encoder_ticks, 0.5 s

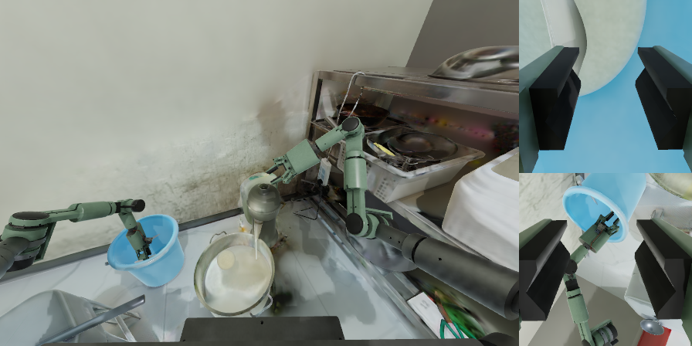R joints 156 -96 -59 -69 32 117 78, 656 -51 709, 7 75 -66, -80 -35 -48, 35. L joints 37 52 1 -39 -109 59 66, 579 607 248, -17 -5 -98, -92 -34 17, 29. Torso joints 224. Base. Camera 102 -3 1123, 81 0 -58, -1 -100 -2
3828,952,1372,1259,2417,3381,2934,35,2471,2636,2063,1605,810,2723,2803,29,224,0,0,2048

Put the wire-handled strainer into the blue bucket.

3828,952,1372,1259,2417,3381,2934,37,2390,2495,2065,1365,872,2770,2655,35,224,0,0,2048
